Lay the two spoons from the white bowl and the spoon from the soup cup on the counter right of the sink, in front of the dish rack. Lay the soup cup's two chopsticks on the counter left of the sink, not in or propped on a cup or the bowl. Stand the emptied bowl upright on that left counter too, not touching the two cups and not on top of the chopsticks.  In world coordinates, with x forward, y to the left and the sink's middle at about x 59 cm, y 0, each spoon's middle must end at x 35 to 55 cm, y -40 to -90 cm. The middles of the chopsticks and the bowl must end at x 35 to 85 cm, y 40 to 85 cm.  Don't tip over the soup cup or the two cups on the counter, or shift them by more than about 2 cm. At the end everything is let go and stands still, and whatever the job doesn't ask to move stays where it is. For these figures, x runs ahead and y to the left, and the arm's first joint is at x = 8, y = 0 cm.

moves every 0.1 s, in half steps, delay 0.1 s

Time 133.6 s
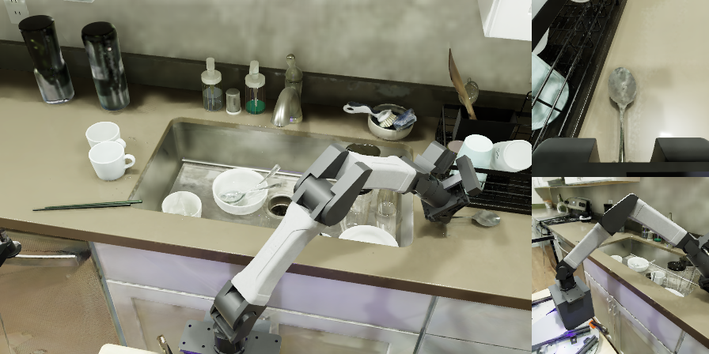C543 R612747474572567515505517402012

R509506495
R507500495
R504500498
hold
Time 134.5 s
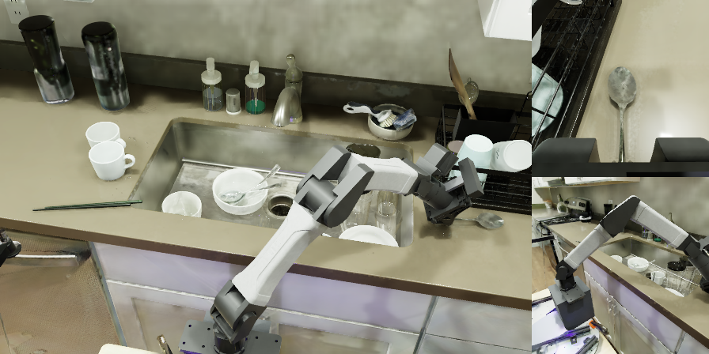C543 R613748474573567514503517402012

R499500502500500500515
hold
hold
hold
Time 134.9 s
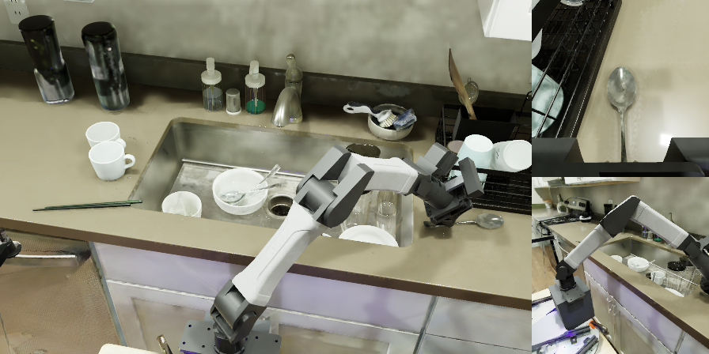C543 R614747474573567513502517402026

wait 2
R497488500501500498500
R496476499
R494442498505500494500
R493406496507500488500
R478382498510498485500
R464364499510496482500
R441372509508494481500
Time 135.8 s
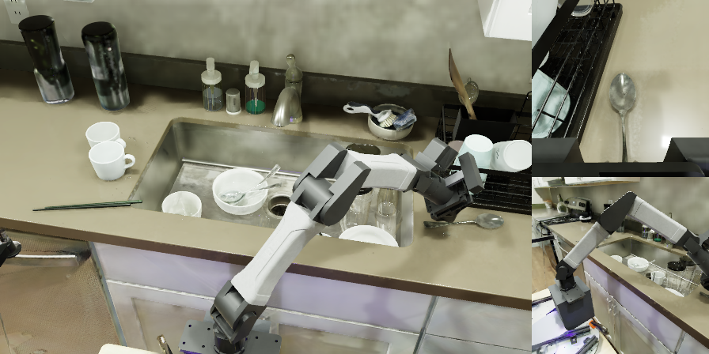C543 R613740473575564515503519402026

R419394519504492483500
R377428536497488487500
R350448547493484489500
R336468549493482489500
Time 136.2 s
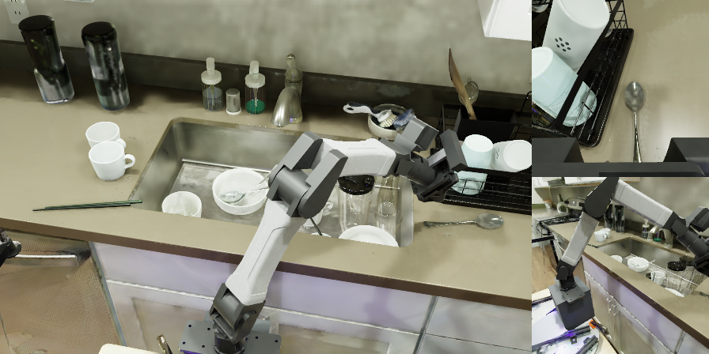C543 R600727476579558519508520402026

R334474547495484488500
R336488541493484489500
R340498540492484488500
R343506539495482488505
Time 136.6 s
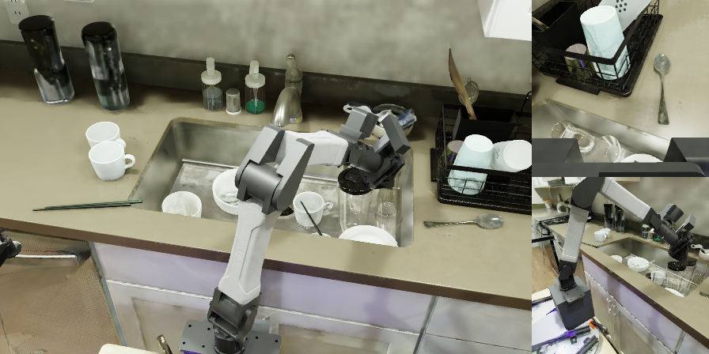C543 R573726487579556526522515403026

R345512538495482488505
R345516538495482488505
R348518540496480486500
R352522541499480486500
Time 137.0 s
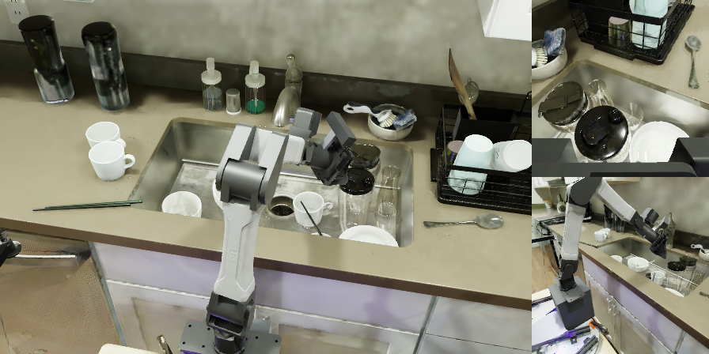C543 R546732497577553535536508407031

R355530541497480487500
R358548544493480486500
R361568546490480487500
R367578554489480485506
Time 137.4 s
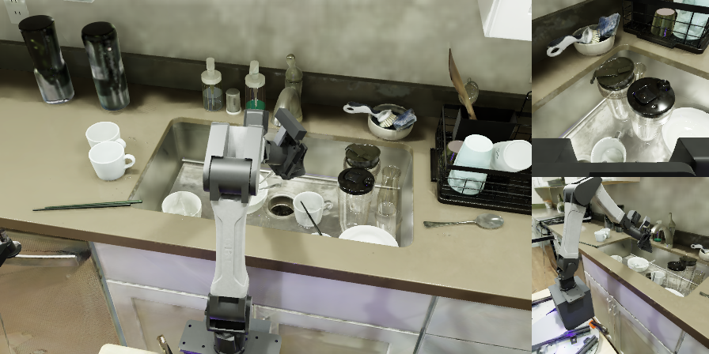C543 R520736508575548546550505413031

R376568569491480485506
R389558587497482485500
R398558595498484483500
R428564591497490485500
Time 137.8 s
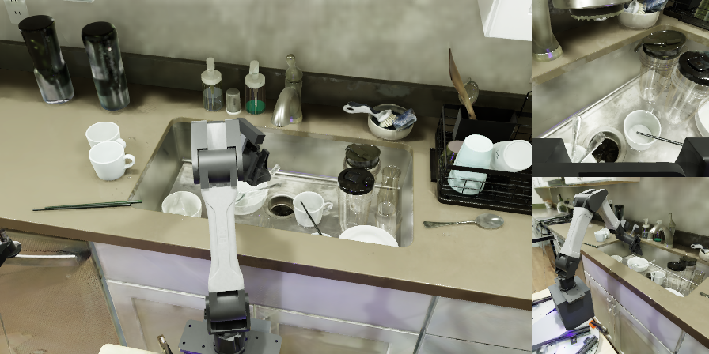C543 R499750521572545553560497420037

R451568584496492486500
R485566578499500489500
R507564576500504490500
R526558566504506493500
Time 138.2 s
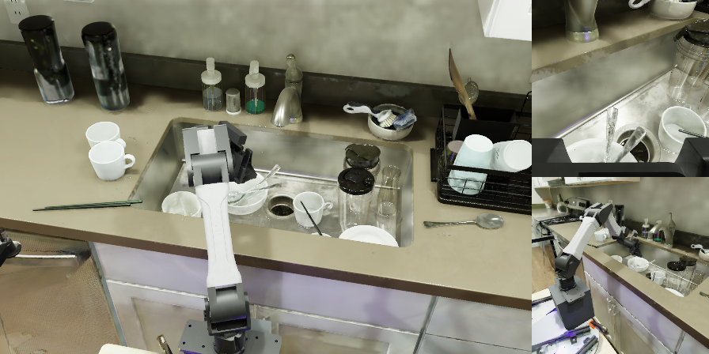C543 R491763536573541555562495422037

R540552556502508494500
R546536535501508496500
R545522521501508496500
R528508507
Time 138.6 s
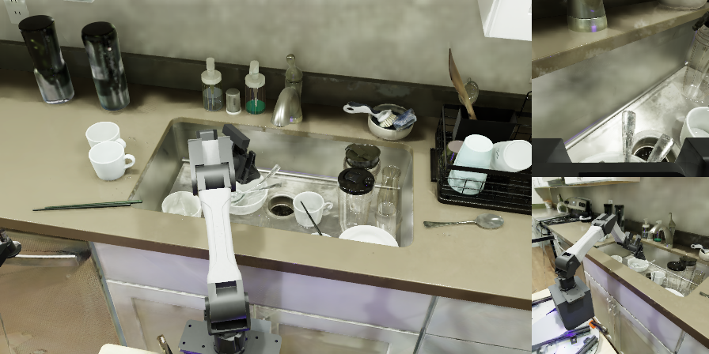C543 R495772546575538554559497419037

R512502505
hold
hold
R501504498
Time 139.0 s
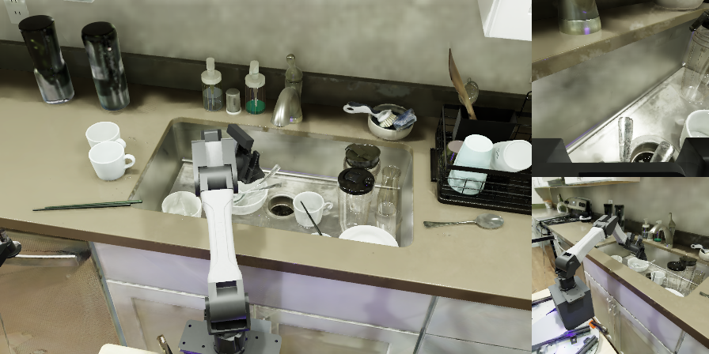C543 R497772547576537553558498418037

R503504497
R501504498
hold
hold
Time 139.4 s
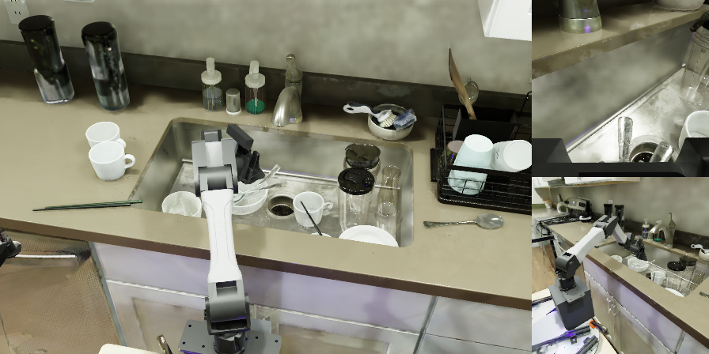C543 R498773546576537553558496419037

hold
hold
hold
R509502505
R518504507
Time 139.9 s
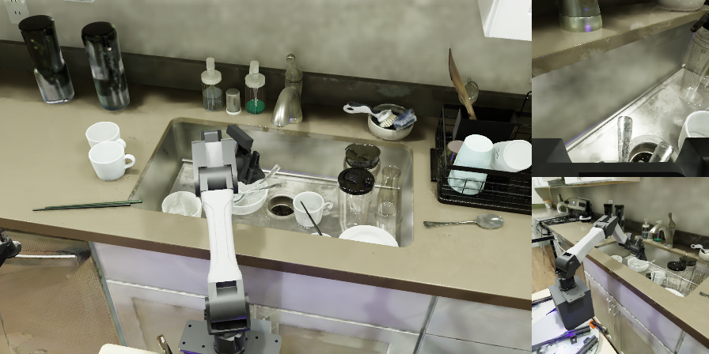C543 R498773546577537553558496419037

R535516514502504501500
R550528521503506503500
R553536520503508503500
R546540517503506503500
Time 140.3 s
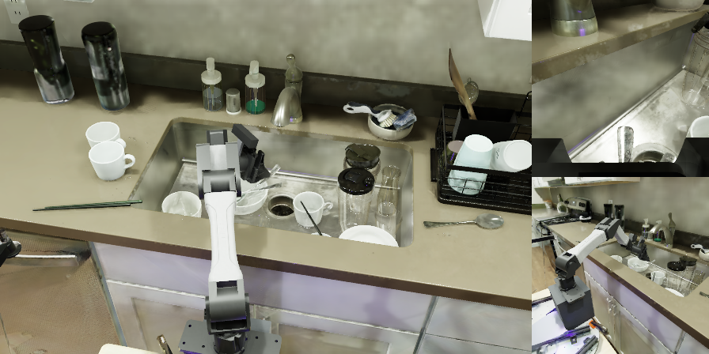C543 R503775549578535551556498417037

R528530513
R514522511502500501500
R504508511
R501502508
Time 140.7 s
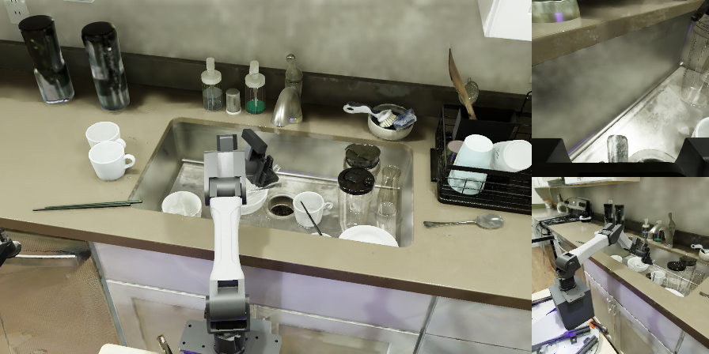C543 R508780551580535549553499415037

R501500506
hold
hold
R502504501
